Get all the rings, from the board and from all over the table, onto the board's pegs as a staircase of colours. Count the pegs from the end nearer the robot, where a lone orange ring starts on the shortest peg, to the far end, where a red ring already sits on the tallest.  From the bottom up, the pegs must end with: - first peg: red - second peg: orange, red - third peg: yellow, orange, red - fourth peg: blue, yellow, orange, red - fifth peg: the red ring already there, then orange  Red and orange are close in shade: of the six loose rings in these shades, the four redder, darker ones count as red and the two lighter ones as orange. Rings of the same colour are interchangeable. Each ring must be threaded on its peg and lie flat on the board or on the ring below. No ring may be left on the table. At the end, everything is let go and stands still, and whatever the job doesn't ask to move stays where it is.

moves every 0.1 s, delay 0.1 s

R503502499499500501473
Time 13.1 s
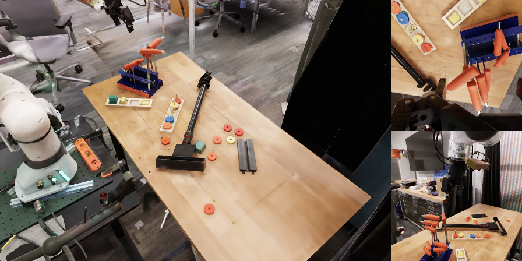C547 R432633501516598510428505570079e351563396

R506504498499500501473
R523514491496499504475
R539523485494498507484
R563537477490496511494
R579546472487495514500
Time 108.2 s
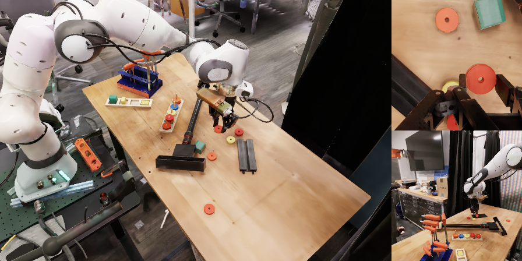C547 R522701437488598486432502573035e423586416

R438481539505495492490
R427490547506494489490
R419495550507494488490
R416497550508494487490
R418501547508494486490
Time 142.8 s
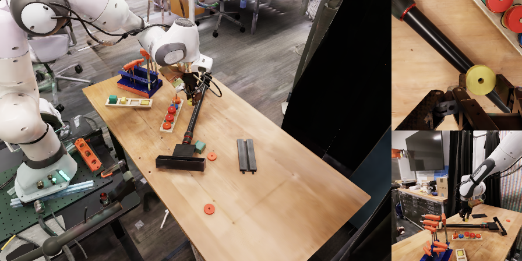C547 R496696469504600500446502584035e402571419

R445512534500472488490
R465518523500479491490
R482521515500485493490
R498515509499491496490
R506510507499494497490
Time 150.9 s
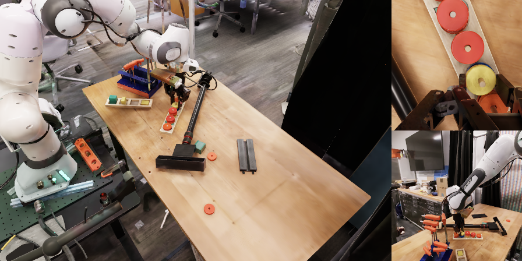C547 R477712482492598481421505561035e409578429

R493502505502499505490
R493500505502499504490
R493500505502499504490
R493500505502499504490
R493500505502499504490
R493500505502499504490
R493500504502499504490
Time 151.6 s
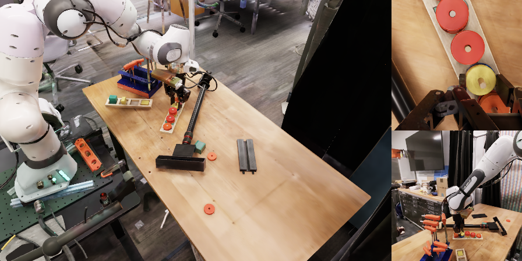C547 R477713482491598481421504561035e410579429

R495500503501499503490
R496500502
R498500501
hold
hold
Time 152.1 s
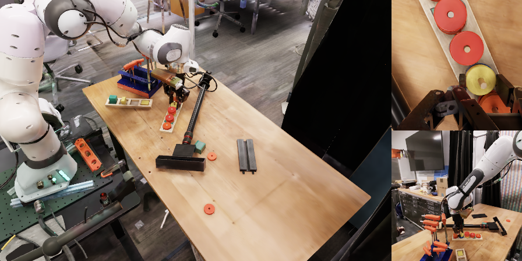C547 R475713483488598482420501560035e410579429

hold
hold
R500499499500500500514
R500499499500500500509
R500497499500500500509
R501495499
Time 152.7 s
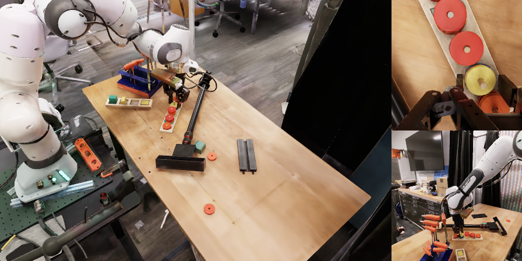C547 R475713483488598482420501560041e410579429

R501484499
R501474499
R501461497501500500508
R502451495501501499508
R509452481501504499506
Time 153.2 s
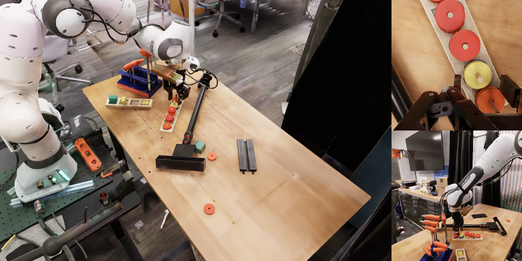C547 R476708484487598483420500560049e409578428

R515458469500508499500
R527472448500514499500
R536484433500518499500
R543493422500521499500
R545497418500523500500
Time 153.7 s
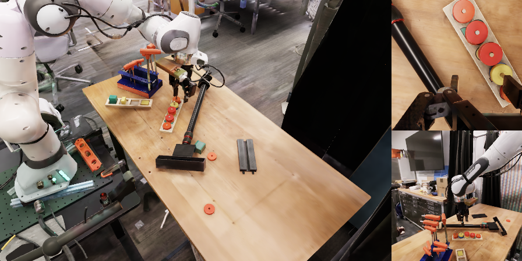C547 R485696470485598485429500571053e405574422

R545497419500523500500
R547497422500523500500
R548499424500523500500
R549502425500524500500
R548510430500523500500
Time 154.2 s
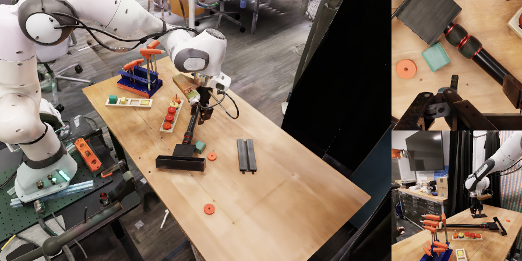C547 R502694438481598490454500589053e411575415

R546518434500522500500
R536527451499517500500
R527533466499513500500
R518528484499508500500
R513521495499505499500
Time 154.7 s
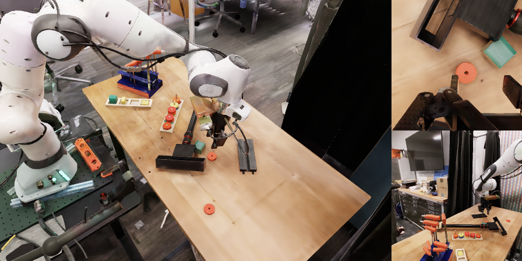C547 R514702416478597496473498596053e420582410

R511511499498504498500
R509504499498503497500
R508500499498503497500
R506499499498503497500
R506500499498503497500
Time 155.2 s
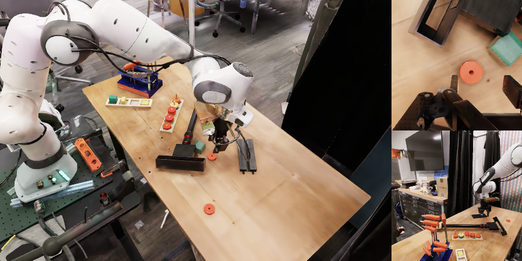C547 R515705416477597496474498597053e423585410

R505500499498503497500
R504501498498502498500
R502501498
R501501497
R500501497
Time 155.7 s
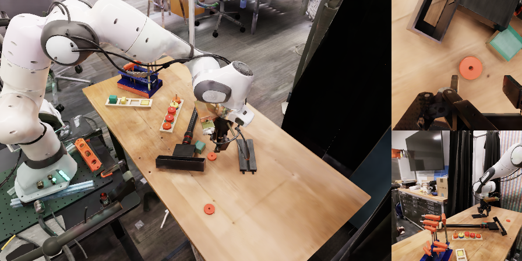C547 R517705416479598496477499597053e423585410

R500501496
R499501497
R499501497
hold
hold
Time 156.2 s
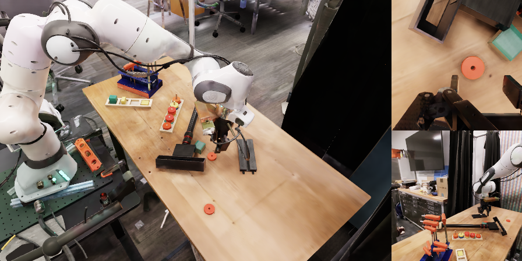C547 R517706416479598495477500597053e424585410

hold
R499501499
R499502498
R499508498
R498515499
R497523499
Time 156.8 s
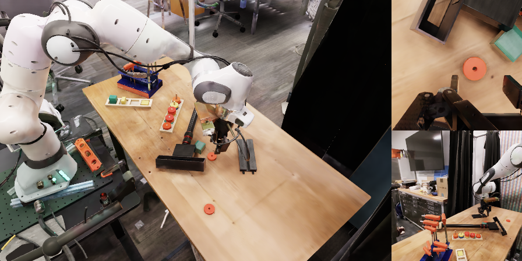C547 R517707415479598495477500597053e424585410

R496529499
R496529499
R497526499
R498518500
R499510500
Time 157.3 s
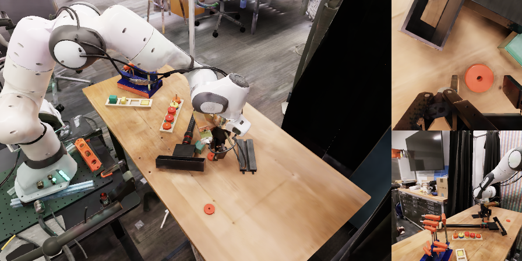C547 R515717415479598494477501597053e427588410

R500503500
hold
R500498500501501499495
R500499500501501499495
R499499500501501500494
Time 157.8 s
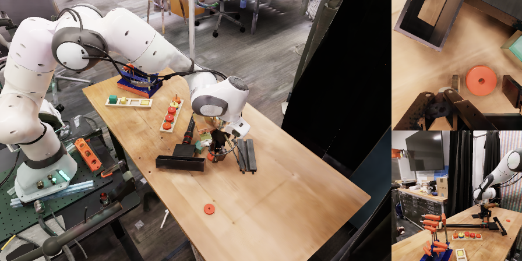C547 R515719415479598494477501597049e428589411

R498498501
R498498501
R498498501
R498498501501500500460
R498498501501500500460
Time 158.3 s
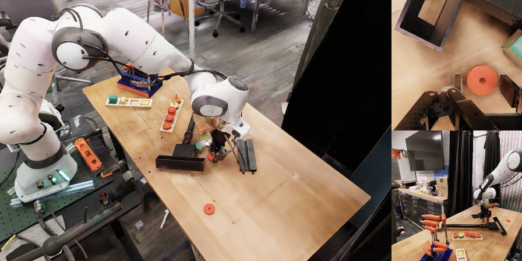C547 R515719414480598494477501597044e428589411

R498496501501500500460
R499495501501500500465
R499486501501500500465
R499476501501500500465
R498462501
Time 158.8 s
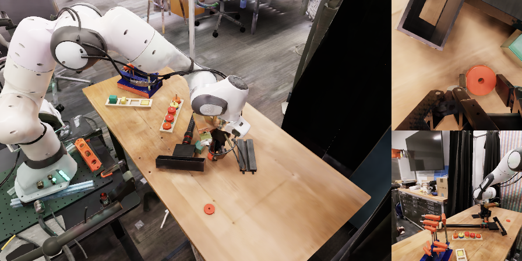C547 R516717414480598494477501597036e426588410

R496450501
R493445505501499501490
R490445508501498500490
R480456525502493498490
R470468540502488496490
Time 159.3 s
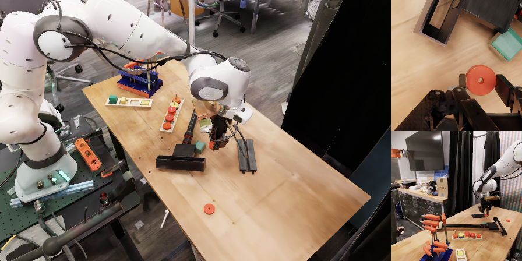C547 R516700416482598495477500597036e419581410

R457483559502482493490
R451492570502477490490
R446497574502474488490
R444498573502473487490
R445497570502473486490
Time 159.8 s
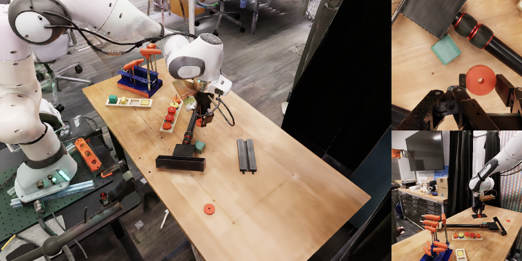C547 R502695441493600497458500591036e406572413

R447496568502473486490
R449497567502473486490
R450498567502473486490
R457506560502476487490
R463514554502479489490
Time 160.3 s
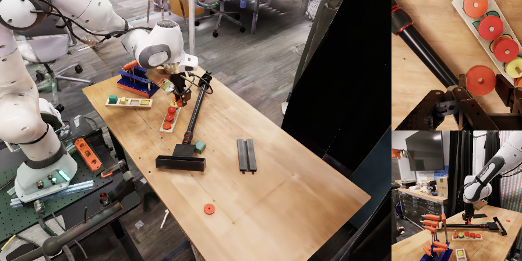C547 R482695470510600501432506573036e393567417

R476521536501486492490
R487525523501491494490
R498521512500495496490
R504517507500497498490
R507510505
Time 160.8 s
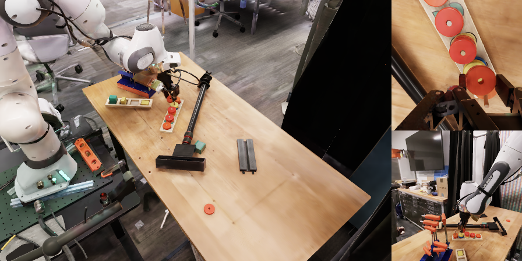C547 R472702481517598505423510562036e391567419

R508505505
R508502505
R508501505
R508501505
R507502505
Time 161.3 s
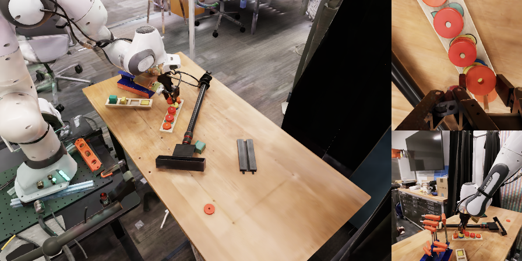C547 R473704481518598505422511562036e393567420

R506502505
R504502504
R502501503
hold
hold
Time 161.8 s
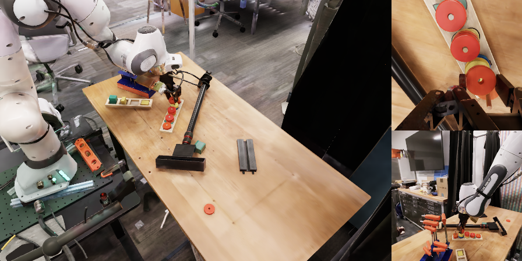C547 R474704483518598505422511561035e394568421

hold
R499499499
R499499499
R499499499
R499499499
R499499499
R499499499
R499499499
R499499499
R499499499
R499499499
R499499499
R499499499
R499499499
R499501499
R499502499
R499504499
R499505499
R499505499
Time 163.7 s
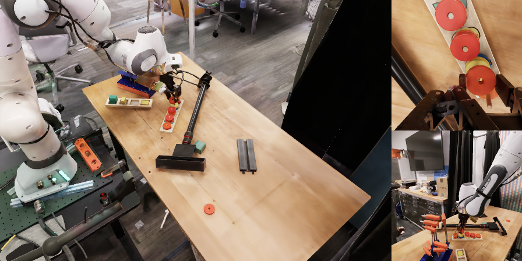C547 R475704483518598505422511561035e394568421

R500505500
R500505500
R500504500
R500504501
R500504501
R500504501
R500504501
R501503501
R501502501
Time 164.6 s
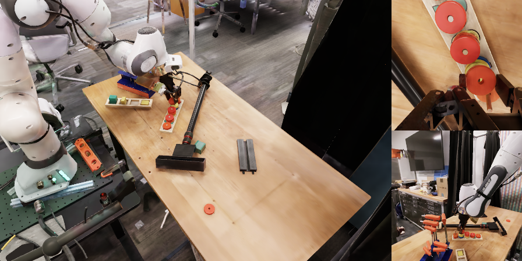C547 R474705482518598505422511561035e395568421

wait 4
R501500501
R502500501
R502500502
R503500503
R503501503
R504501503
R504501503
R504501504499500501490
R504502503498500503490
R504502503497500504490
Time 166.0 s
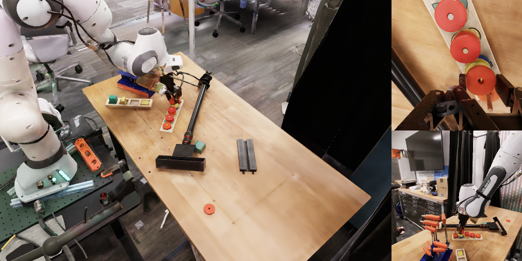C547 R475706483518598505422511561035e396569421

R502503502496500505490
R501503502496500506490
R500502502496500507490
R499502502496500507490
R499502502495500508490
